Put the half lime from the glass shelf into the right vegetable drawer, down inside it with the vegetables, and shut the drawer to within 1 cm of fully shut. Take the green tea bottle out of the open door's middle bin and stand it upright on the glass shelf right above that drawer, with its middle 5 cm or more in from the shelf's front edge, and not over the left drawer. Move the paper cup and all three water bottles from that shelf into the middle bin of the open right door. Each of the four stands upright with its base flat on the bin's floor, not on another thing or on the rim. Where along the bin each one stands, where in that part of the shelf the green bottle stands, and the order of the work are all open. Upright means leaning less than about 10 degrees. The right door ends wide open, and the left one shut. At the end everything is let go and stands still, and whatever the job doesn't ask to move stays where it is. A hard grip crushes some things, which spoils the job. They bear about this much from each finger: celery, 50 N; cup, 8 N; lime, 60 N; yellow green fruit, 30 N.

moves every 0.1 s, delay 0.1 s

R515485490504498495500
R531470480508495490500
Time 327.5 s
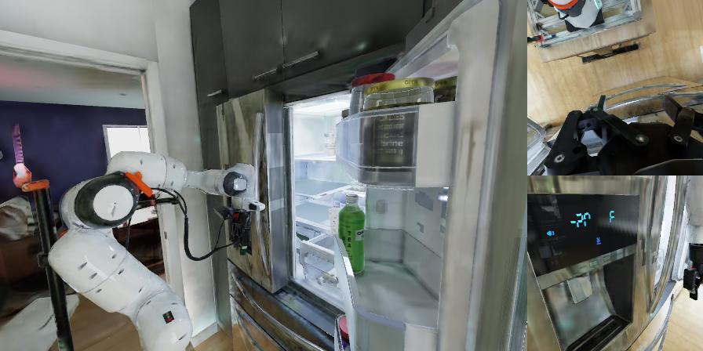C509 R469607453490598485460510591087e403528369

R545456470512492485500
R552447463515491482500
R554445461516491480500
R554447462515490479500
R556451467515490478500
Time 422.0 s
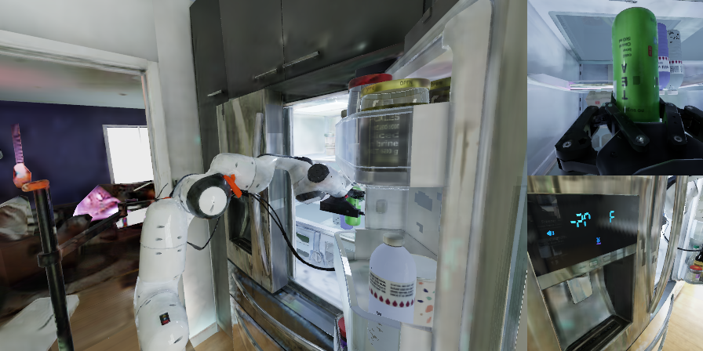C509 R599564487564542564429498571057e455533400

R541514523502501495490
R545515525502501496490
R548516526502501496490
R546514523502501496490
R548512521502502497490
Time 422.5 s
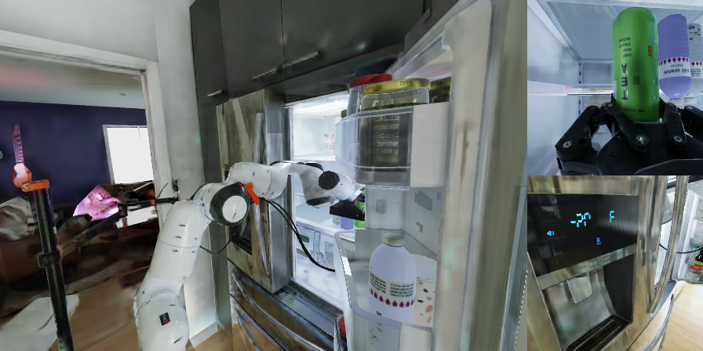C509 R610570494565540565430499571057e466541407

R550511519502502497490
R542507515502502498490
R542508517
R540508517
R536507516502501499490
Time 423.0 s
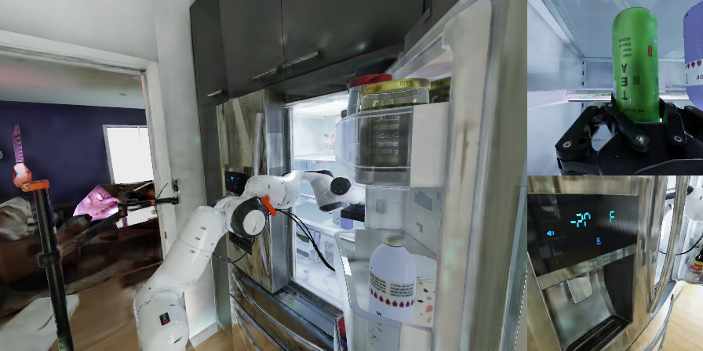C509 R624574499567539564431500573057e477554414

R529511514
R522515512
R516516510
R511512506
R508510503
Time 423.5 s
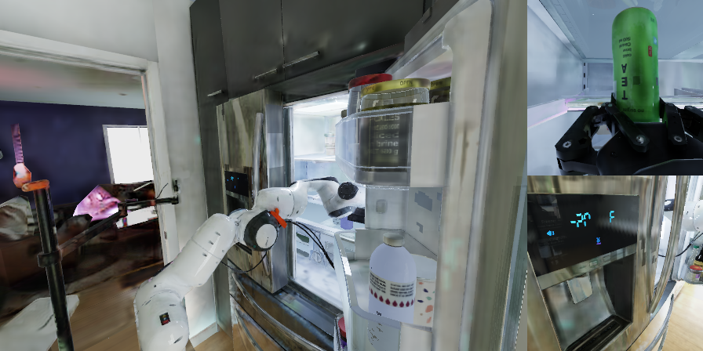C509 R633580504568537563432500573057e485566418

R505508500
R504508498
R503509498
R503509497
R503509497
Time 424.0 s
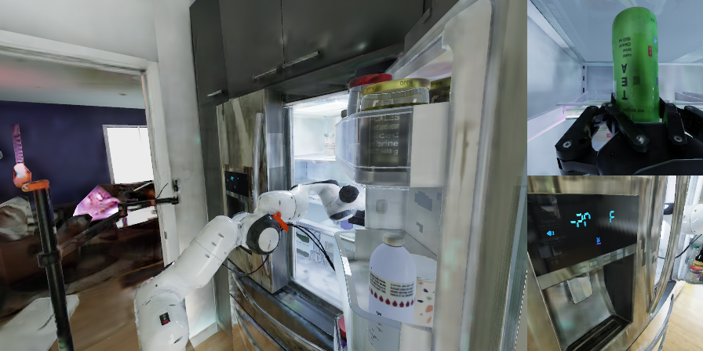C509 R634583504568538563432500573057e486569419

R502506497
R502504498
R502503498
R502503498
R502503498
R502503498
R501503498
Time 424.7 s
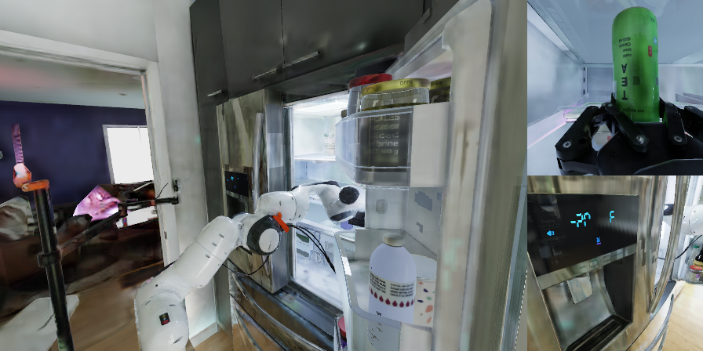C509 R634584504568538563432500573057e486569419

R501503498
R501503498
R500503499
R500503499
R500503499
